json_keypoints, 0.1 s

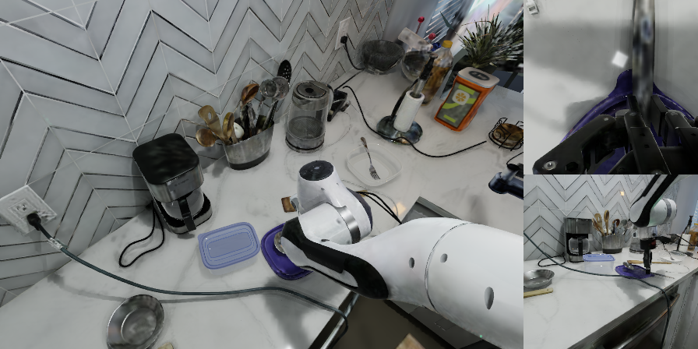R 440 -158 23, -14 -10 -98, -57 82 0, 17. Camera 245 192 782, 53 -39 -75, -60 -80 0
{"arm": {"points": [457.6, -145.1, 141.6, 451.0, -172.6, 23.5, 429.9, -142.6, 23.4]}}

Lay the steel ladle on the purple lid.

{"arm": {"points": [457.6, -145.1, 141.6, 458.8, -183.6, 23.6, 422.2, -131.6, 23.3]}}
